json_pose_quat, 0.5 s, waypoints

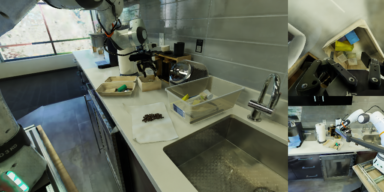R 748 206 86, 17 -13 -98, -35 92 -18, 71. Camera 82 -434 418, 61 65 -46, 71 -70 -5
{"arm": {"position": [0.748, 0.206, 0.086], "rotation": [0.071, -0.187, 0.977, -0.078], "gripper": 0.071}}

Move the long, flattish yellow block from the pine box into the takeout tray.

{"arm": {"position": [0.756, 0.202, 0.060], "rotation": [0.010, -0.198, 0.977, -0.081]}}
